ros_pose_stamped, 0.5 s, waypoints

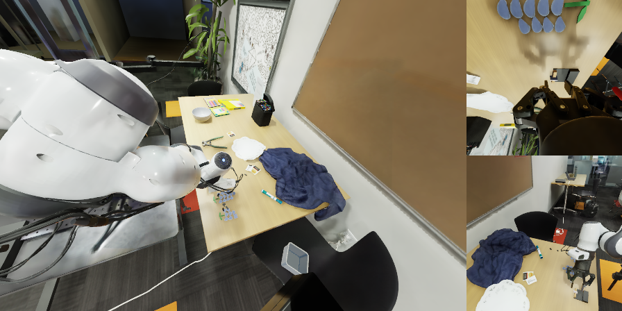R 394 -29 47, 3 45 -89, -100 8 0, 48. Camera 250 -507 754, 33 61 -73, 92 -37 10
pose: {position: {x: 0.3935, y: -0.0294, z: 0.0467}, orientation: {x: -0.661, y: 0.714, z: 0.159, w: 0.168}}
gripper: {position: 0.0481}

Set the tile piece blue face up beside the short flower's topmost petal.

pose: {position: {x: 0.3943, y: -0.0290, z: 0.0319}, orientation: {x: -0.661, y: 0.713, z: 0.160, w: 0.170}}
